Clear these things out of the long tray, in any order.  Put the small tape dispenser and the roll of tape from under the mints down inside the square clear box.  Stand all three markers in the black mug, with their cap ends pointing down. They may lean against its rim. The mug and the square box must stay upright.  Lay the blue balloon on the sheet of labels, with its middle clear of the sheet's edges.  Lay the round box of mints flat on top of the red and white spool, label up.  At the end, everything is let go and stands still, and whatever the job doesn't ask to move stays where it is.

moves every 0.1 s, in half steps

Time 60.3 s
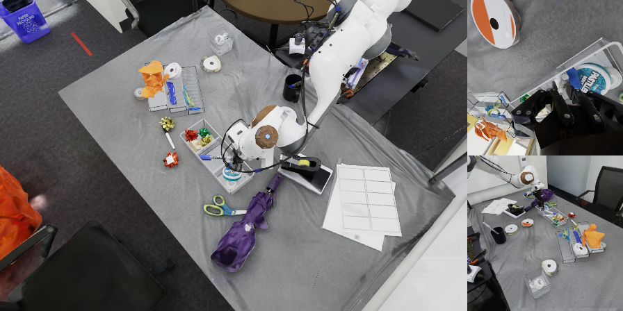C563 R500766385471592528491526404025e598663447

R492512491
R493512493
R493510495
R494506497
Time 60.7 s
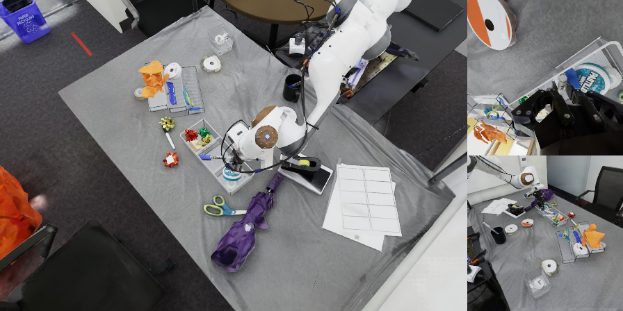C563 R500768384471592527489524404025e597664447

R494502497
R494498497
R496496496
R497498497
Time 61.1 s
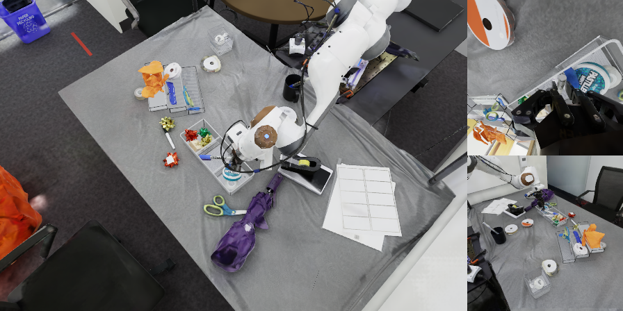C563 R500768384471592526489524404025e597664447

hold
hold
hold
hold
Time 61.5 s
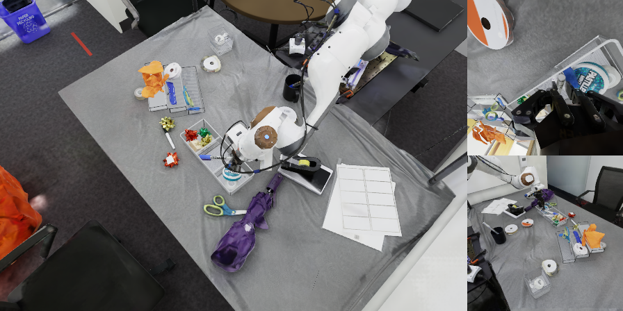C563 R499768383471592526489524403025e597665447

hold
hold
R501498501501500499475
R501498501501500499475
R501498501501500499479
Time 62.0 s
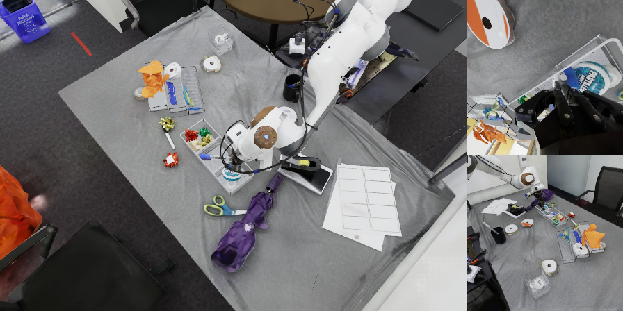C563 R499768384471592526489524404014e597665447

R501500501501500499487
R501500501500498500487
R500500500500498500487
hold
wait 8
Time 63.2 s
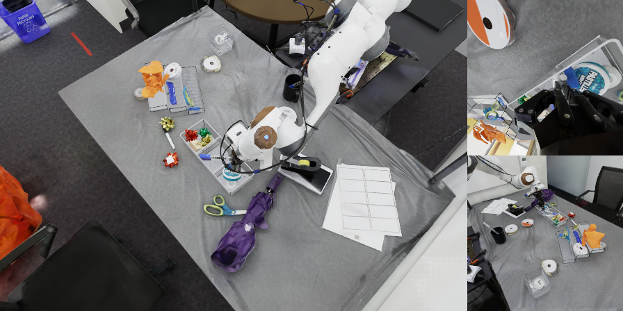C563 R499768384471592527489524404013e597665447

hold
hold
hold
hold
hold
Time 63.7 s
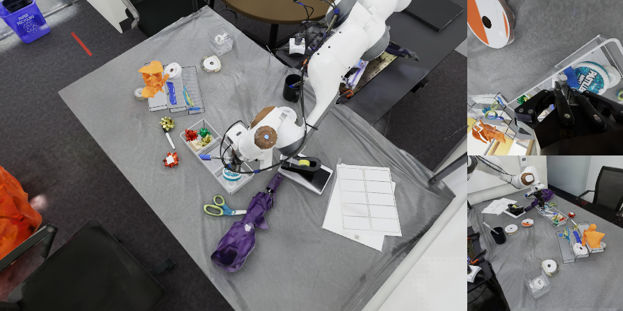C563 R499768383471592526490524404013e597665447

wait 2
R505476506
R510454508
R518418516500502497490
R524388524499502493490
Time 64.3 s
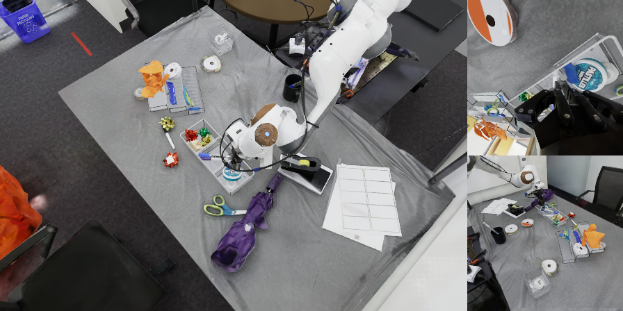C563 R499765383470592526490524403013e598663447

R543392545498504486490
R559408565497504479490
R573428580496506474490
R569454567498504477490
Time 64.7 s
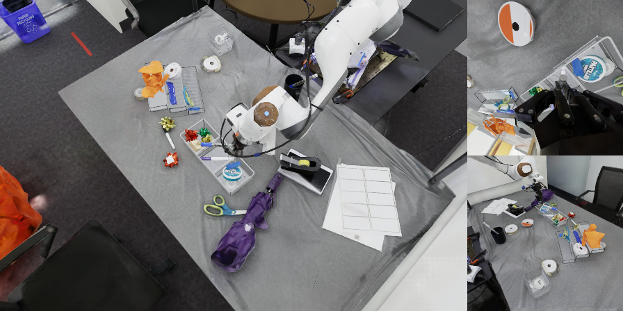C563 R502751389475594524490522403013e601649451

R575464567497504476490
R580466568494504473490
R586464574492504470490
R572466559491504476490
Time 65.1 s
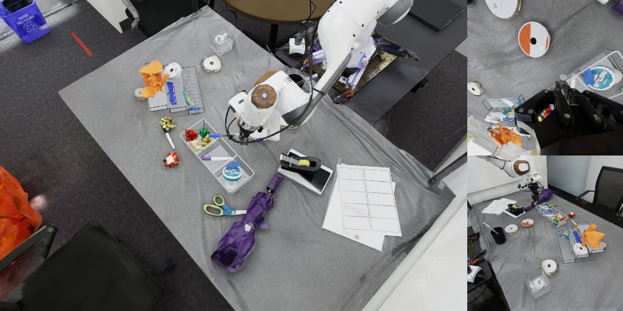C563 R510746400486596523491521403013e603637457

R575462559491504476490
R579462560490504474490
R584462569490504471490
R570466556491504476490
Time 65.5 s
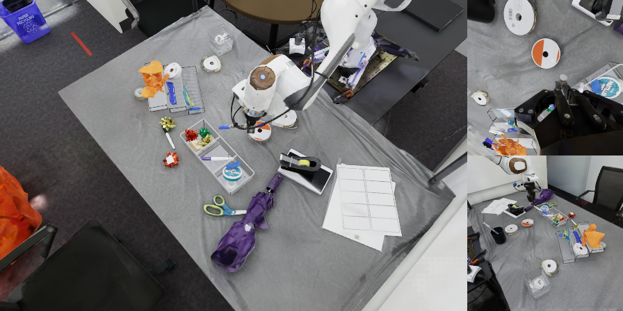C563 R516743407495598520491519402013e605629463

R569462559491504476490
R572460562490504474490
R577458567490504471490
R565462554491504476490
